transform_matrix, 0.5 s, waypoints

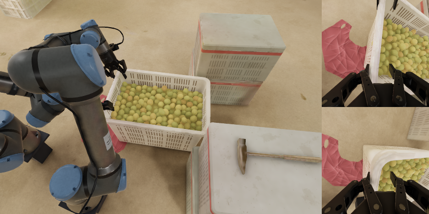R 537 21 281, -1 -46 -89, 51 -76 39, 56. L 334 -71 289, 50 -10 -86, 52 -76 39, 56. Camera 42 -585 1073, 48 32 -82, 56 -83 0
right matrix: 0.858 0.513 -0.010 0.537 0.451 -0.763 -0.463 0.021 -0.245 0.393 -0.887 0.281; gripper: 0.056
left matrix: 0.694 0.517 0.501 0.334 0.640 -0.762 -0.100 -0.071 0.330 0.390 -0.859 0.289; gripper: 0.056

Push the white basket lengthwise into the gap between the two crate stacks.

right matrix: 0.860 0.510 0.002 0.538 0.453 -0.761 -0.465 0.020 -0.235 0.401 -0.885 0.280
left matrix: 0.695 0.517 0.500 0.333 0.640 -0.762 -0.100 -0.072 0.329 0.389 -0.860 0.286
